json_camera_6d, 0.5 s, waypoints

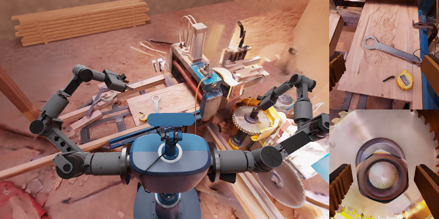R 613 -16 1174, -22 48 85, 56 -65 51, 51. L -210 -143 1058, 66 13 74, 49 66 -56, 65. Camera 992, 0 -65 -76
{"right": {"position": [0.613, -0.016, 1.174], "rotation": [-0.799, -0.589, 0.122, 0.558, -0.652, 0.513], "gripper": 0.051}, "left": {"position": [-0.210, -0.143, 1.058], "rotation": [0.563, -0.738, -0.372, 0.495, 0.662, -0.564], "gripper": 0.065}}

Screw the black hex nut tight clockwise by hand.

{"right": {"position": [0.615, -0.012, 1.178], "rotation": [-0.830, -0.425, 0.362, 0.558, -0.629, 0.541], "gripper": 0.049}, "left": {"position": [-0.208, -0.142, 1.058], "rotation": [0.568, -0.735, -0.370, 0.491, 0.663, -0.564], "gripper": 0.066}}
